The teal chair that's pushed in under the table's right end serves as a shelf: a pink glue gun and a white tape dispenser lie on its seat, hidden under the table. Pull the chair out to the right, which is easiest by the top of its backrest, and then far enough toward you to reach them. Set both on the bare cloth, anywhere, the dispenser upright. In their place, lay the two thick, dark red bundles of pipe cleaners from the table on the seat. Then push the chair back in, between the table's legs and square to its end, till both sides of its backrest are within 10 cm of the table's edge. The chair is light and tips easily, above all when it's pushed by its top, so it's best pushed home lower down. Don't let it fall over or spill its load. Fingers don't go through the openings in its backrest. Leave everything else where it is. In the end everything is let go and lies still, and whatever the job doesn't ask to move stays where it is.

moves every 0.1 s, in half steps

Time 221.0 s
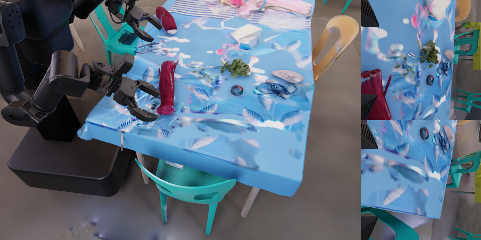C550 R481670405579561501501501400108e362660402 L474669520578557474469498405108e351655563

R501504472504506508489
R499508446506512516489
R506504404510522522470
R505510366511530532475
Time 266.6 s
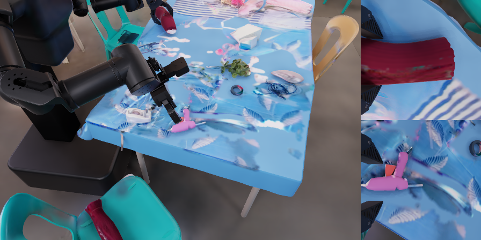C550 R492683409533593515532504406066e405611364 L475700618542589519584454528077e364651578

L502446502
L506438504e497482526
L506450502e497478528
L504464502
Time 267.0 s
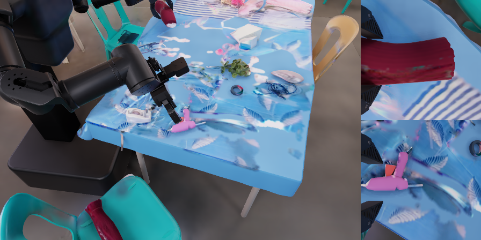C550 R492683409533593515532504406066e405611364 L475691619542589519584454528077e364649582

L500482500
L502490502
L502494502
L502494502
L502494502
L502494502
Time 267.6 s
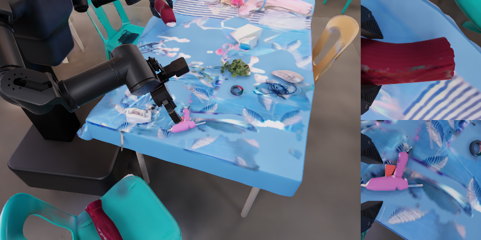C550 R492683409533593515532504406066e405611364 L475689619542589520584454528077e364648583

L502496500
hold
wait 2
L512496476500510498490
L525492453500520498490
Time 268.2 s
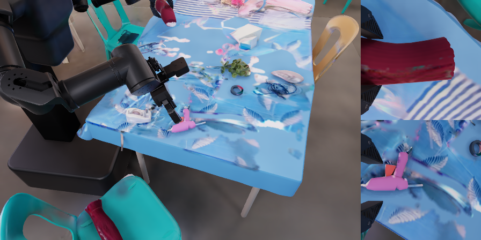C550 R492683409533593515532504406066e405611364 L477688616544588518585453525077e365648583

L542490415500534500490
L552490393500544500490e519476532
L558488379500548500490e531472539
L556490381502550502490
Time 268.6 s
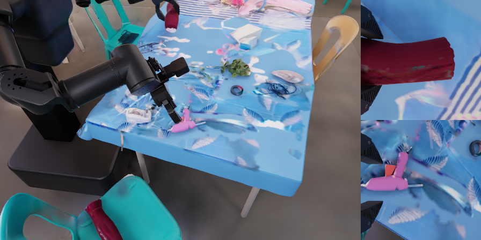C550 R492683409533593515532504406066e405611364 L487686595547588504588453497077e369644589

L559490377500550500490
L558486381500548500490
L556488379500548500490
L556488381500548500490e581464528
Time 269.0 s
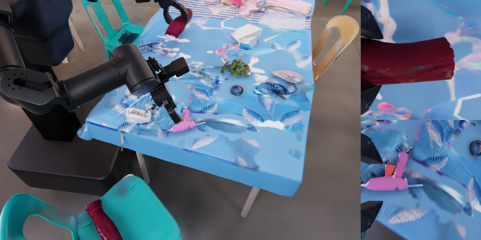C550 R492683409533593515532504406066e405611364 L499683569546588487582453467077e382639594

L547494377500550500490e582464520
L541496377500550500490
L527502371500548502490
L521500370500548500490
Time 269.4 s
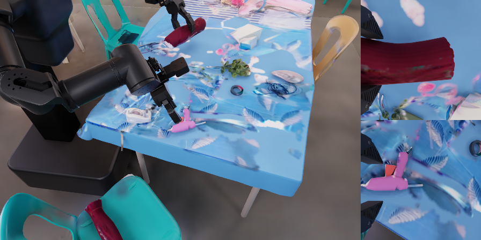C550 R492683409533593515532504406066e405611364 L505682544538588472565453440077e399635594

L507504366500548500490
L501508368500546500490
L489512366500546500490
L483514368500544500490
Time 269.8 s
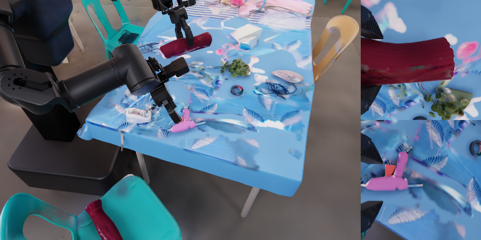C550 R492683409533593515532504406066e405611364 L504684517527588461541453422077e412637586

L481514370500544500490
L479514370500544500490
L481514372500544500490
L479514370500544500490
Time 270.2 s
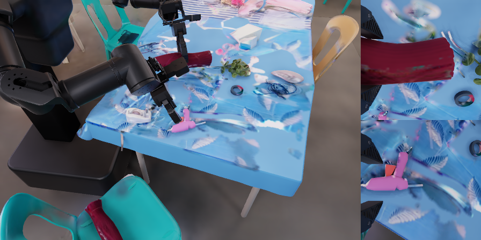C550 R492683409533593515532504406066e405611364 L499688490513588455514453413077e424640572

L484522386500538500490
L486528404500532500490
L493544450500518500490
L498550484
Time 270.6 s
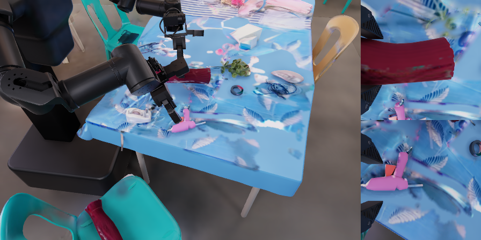C550 R492683409533593515532504406066e405611364 L497693474505588452497452412077e432640560

L500548504
L496536496
L496520496500500502532
L496508498500500502532
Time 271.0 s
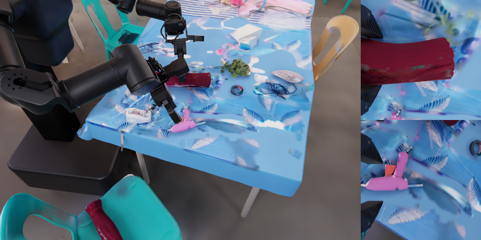C550 R492683409533593515532504406066e405611364 L497700475505588453498453412079e431640559

L496502496500500502528
L496502496500500502515
hold
hold
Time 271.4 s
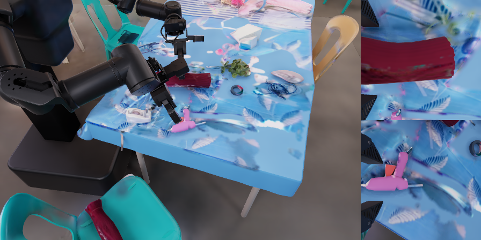C550 R492683409533593515532504406066e405611364 L497700475505588453499453412108e431641559

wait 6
R498496524502504496500 L500472510
R497494550504508494500 L500446520
R490496586508512492512 L503416544500500494500
R490494612510516488512 L501396562502498492500
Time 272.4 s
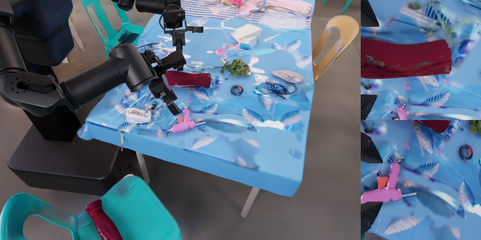C550 R493681417538591515526505404069e404614365 L496691479504588453498453412108e431639563

R483496628510518488517 L498418594508496484500
R483496632512518488511 L492450614512494476500
R483494634512516488515 L485472630517492474500
R483494632512518488511e505578570 L485474630515494472500e424456608
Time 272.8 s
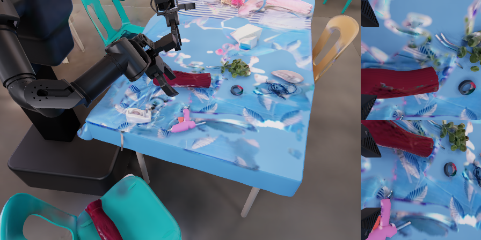C550 R492678445551585514511510401089e405626375 L495678504521590462496462407108e420633584

R481494632512516488514e504578580 L485476628515494472500e420442604
R481494630514516488510 L485478630517492474500
R486494606510514490511 L482482606514494478500
R482500592508510494508 L486486590512496482500
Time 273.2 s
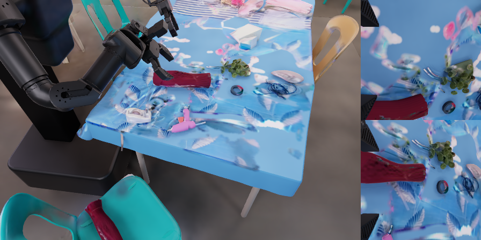C550 R490676465560579514501516401102e406638388 L493674527537588472496472404108e406621601

R489500562506508496506 L487492560508498488500
R491502544504504498500 L491494542506498492500
R498504518 L494498518
R496504506 L498498506
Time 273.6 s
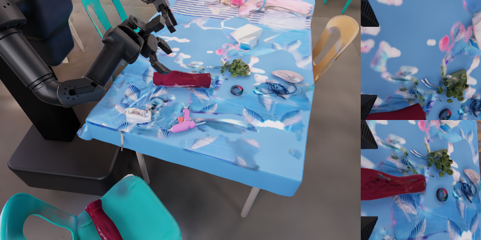C550 R489675475562577514498520402108e407641396 L491673536543587476496476403108e398614606

R498504498
R498504498
R498504498
R498504498
hold
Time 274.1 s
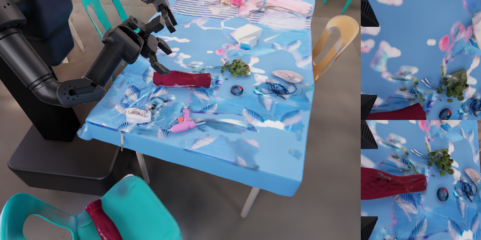C550 R488676475562577514498519402108e407642396 L491673536543587476495476403108e398614606

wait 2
R512526502
R522552506
R528580509500502502500
R532590513500504502500
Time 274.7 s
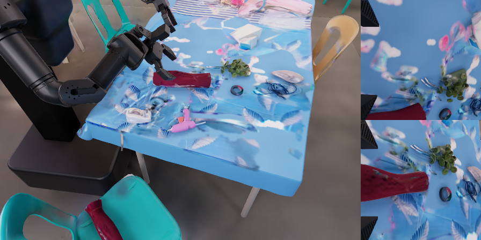C550 R494687476563577513496520402108e406643398 L491673536543587476495476403108e398614606

R526582509
R518566508
R514548504
R510538504
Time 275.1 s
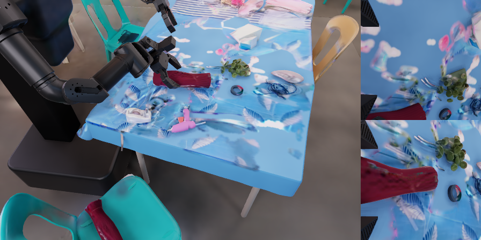C550 R498699477562577512495519402108e406645402 L491673536543587476495476403108e398614606

R504522504500500500460
R500508504500500500460
R498502504500500500460
R500500502500500500460
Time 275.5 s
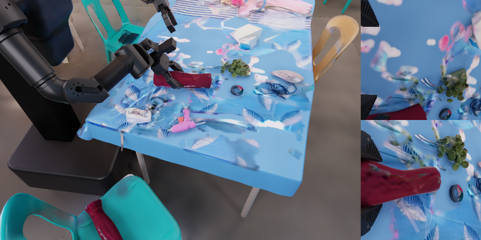C550 R499700477563577512495520402072e406645403 L491673536543587476495476403108e398614606

R498502502500500502460
R498502502500498502460
R498502502500498500460
R500502500500500500460
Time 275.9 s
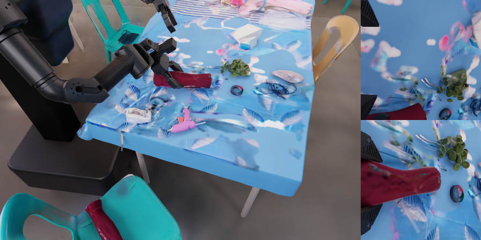C550 R498700477562577512496519402071e406645403 L491673536543587476495476403108e398614606

R500476500
R500448500
R506422502
R510412500
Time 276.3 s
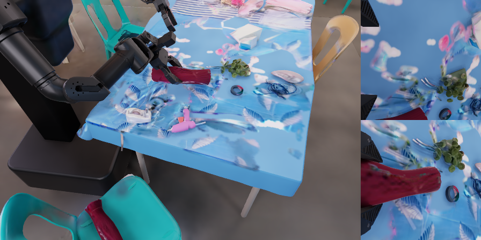C550 R497692477561578512495519402071e408643402 L491673536543587476495476403108e398614606

R510430500
R510448500
R506472500
R506484500
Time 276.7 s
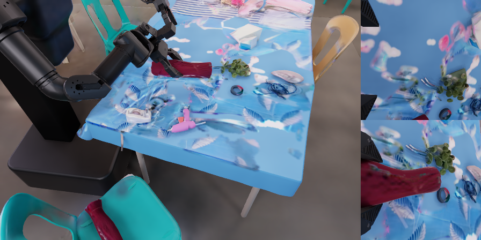C550 R498684477562578512495519402071e410641402 L491673536543587476495476403108e398614606

R504492500
R504492500
R504492500
R504494500
R502496500
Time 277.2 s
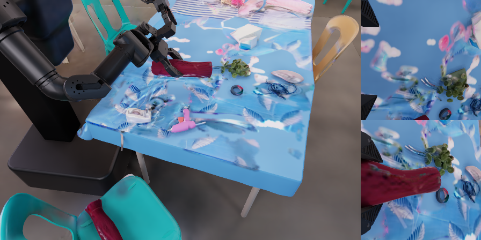C550 R498684477562577512495519402071e410641402 L491673536543587476495476403108e398614606

hold
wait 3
R497498472500504500490
R491498444500510500490
R484500404500516500490
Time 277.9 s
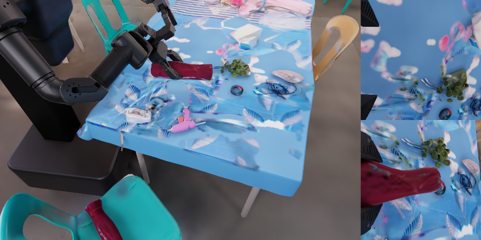C550 R498682469563577509491519402071e407641396 L491673536543587476495476403108e398614606

R476502383500520502490
R475500365500524502490
R475498367502522500490
R475500365500522500490
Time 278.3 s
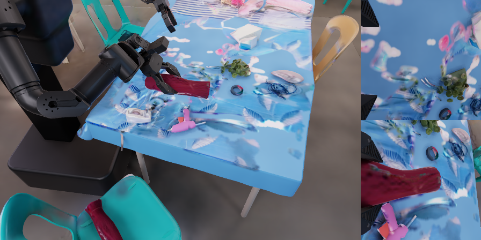C550 R493681443564577500476519405071e396640381 L491673536543587476495476403108e398614606

R475500365500524502490e433494441
R473500365500524502490e431490445
R473502365500522502490
R475500363500522500490
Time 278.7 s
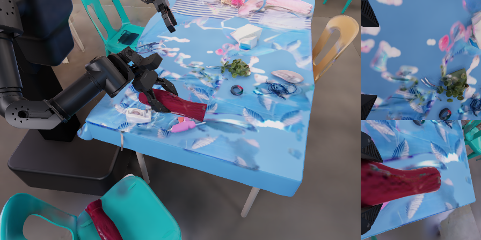C550 R489680415563577489461519410071e384636369 L491673536543587476495476403108e398614606

R475498363500524500490
R473500363500524502490
R473500365500522502490
R475498363498522500490e445460463
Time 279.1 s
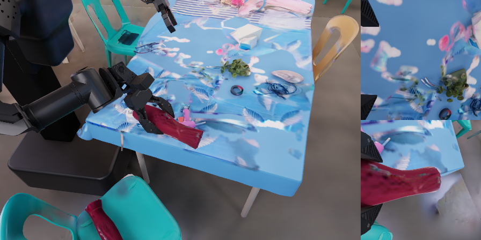C550 R484679388560577480447520418071e373627358 L491673536543587476495476403108e398614606

R473498363498524500490e447462469
R471504363500524502490
R471504361500524502490
R465522365498524502490
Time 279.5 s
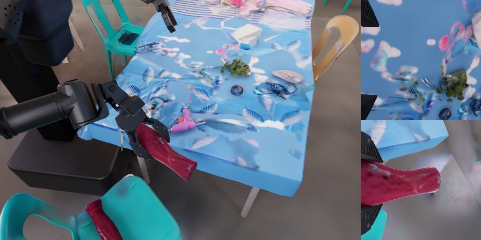C550 R480678361557577470434520427071e364618352 L491673536543587476495476403108e398614606

R457542371498524502490
R444582403500518504490
R440606425500514502490e462522509
R435628465500510504490e464552523
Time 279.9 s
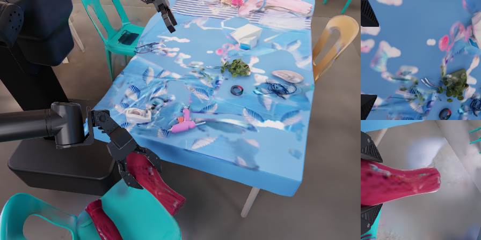C550 R471693343553576463427520435071e358617352 L491673536543587476495476403108e398614606

R434636489502508504490
R438638507502504504490
R438638509
R440638513
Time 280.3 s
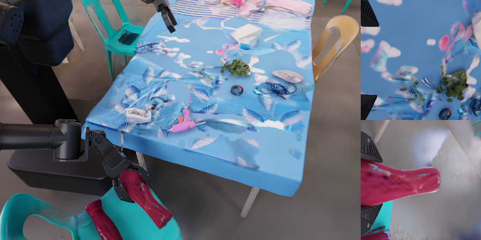C550 R461719343552576462425520437071e353629359 L491673536543587476495476403108e398614606

R440638513502504504490e479572558
R440638511e483572564
R440636513
R442632509500504502490
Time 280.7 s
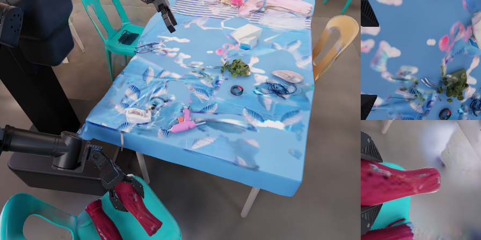C550 R450745345551577462424520438071e351642371 L491673536543587476495476403108e398614606

R448630511
R464620509
R478608504
R494582500
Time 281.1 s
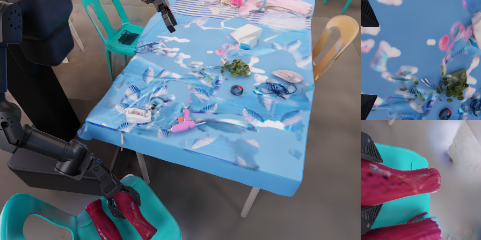C550 R444766346551577462424520438071e356652383 L491673536543587476495476403108e398614606

R498566500
R500546500
R500534500
R500518498500502500532
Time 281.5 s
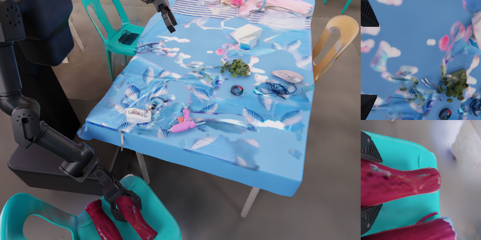C550 R444777346550577461423520439072e367656392 L491673536543587476495476403108e398614606

R500506498500502500532
R500500498500500500528
R496502500500500500513
R496502502
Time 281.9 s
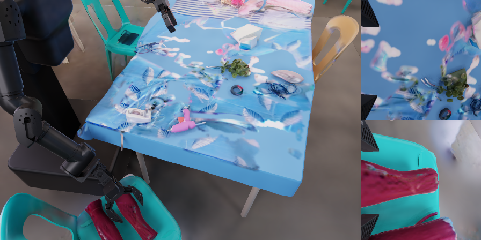C550 R444777346550577461423520439102e368656392 L491673536543587476495476403108e398614606

R496502502
R496502502
R496502502
R496502502
hold
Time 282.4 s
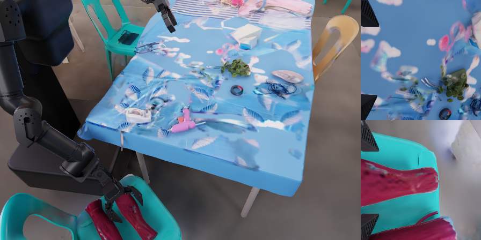C550 R444778346550577461423520439102e367656391 L491673536543587476495476403108e398614606

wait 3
R500474500
R500448500
R490412500
R480390506
